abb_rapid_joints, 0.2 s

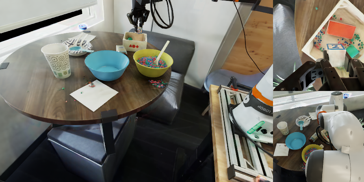R joints -23 25 1 -94 -8 118 15, 611 -263 100, -7 -8 -99, 54 83 -11, 30. Camera 342 534 359, 22 -73 -65, -93 -36 9
MoveAbsJ [-22.5,24.6,1.4,-94.2,-7.7,117.5,15.5], vmax, fine, tool0;
g_MoveTo 29.5;

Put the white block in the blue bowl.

MoveAbsJ [-22.7,24.3,1.5,-94.7,-7.1,117.7,14.7], vmax, fine, tool0;
g_MoveTo 0.4;
